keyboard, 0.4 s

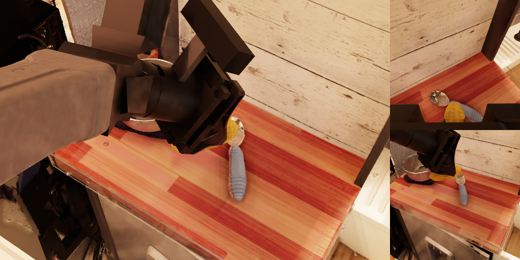R 21 518 371, 69 64 35, 45 1 -89, 24. Camera 608, 0 81 58, 100 0 0

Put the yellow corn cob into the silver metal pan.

> a32 r13 w45 q10 x24
